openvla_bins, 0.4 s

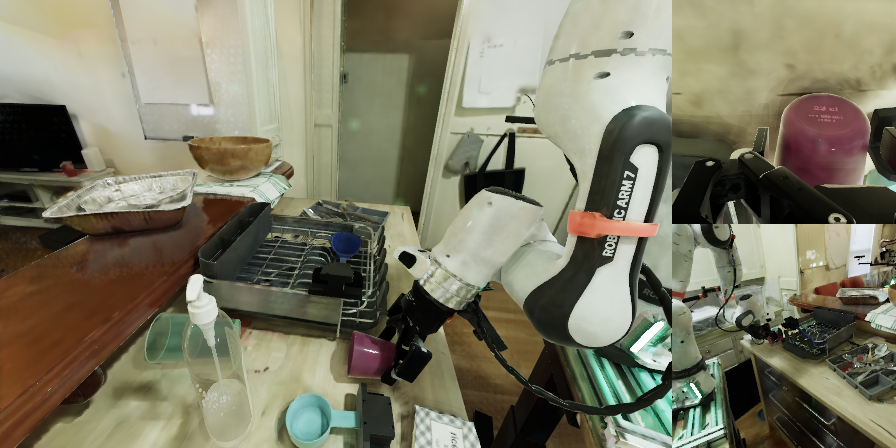R 86 244 480, -44 83 34, -8 35 -93, 80. Camera 458, 3 -90 -44

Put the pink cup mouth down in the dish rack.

128 128 128 127 128 128 109
